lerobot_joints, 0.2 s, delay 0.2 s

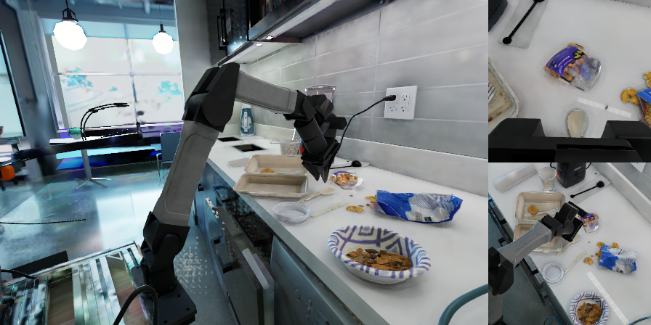R joints -1 116 102 -38 0 0, 501 -11 53, 61 -1 -80, -2 -100 0, 25. Camera -103 -444 283, 58 78 -23, 80 -60 -4
{"j1.pos": -1.3, "j2.pos": 116.0, "j3.pos": 101.9, "j4.pos": -38.5, "j5.pos": -0.1, "j6.pos": -0.3, "grip.pos": 34}

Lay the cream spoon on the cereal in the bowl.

{"j1.pos": -1.8, "j2.pos": 116.3, "j3.pos": 101.3, "j4.pos": -40.6, "j5.pos": 0.2, "j6.pos": 0.2, "grip.pos": 34}
